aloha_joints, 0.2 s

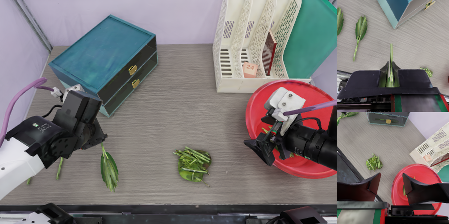R joints 11 40 49 -43 -28 -30, 211 -199 242, 63 60 -50, 75 -64 18, 71. L joints -28 65 49 -45 -23 -46, 246 224 138, 58 13 -81, 37 -92 12, 7. Camera -7 4 707, 50 2 -86, 1 -100 -2
[-0.488, 1.126, 0.852, -0.782, -0.400, -0.806, 0.08, 0.187, 0.700, 0.853, -0.747, -0.486, -0.520, 0.83]

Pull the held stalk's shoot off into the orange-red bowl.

[-0.661, 1.194, 1.004, -0.840, -0.545, -1.118, 0.02, 0.489, 0.647, 0.814, -0.604, -0.191, -0.337, 0.84]
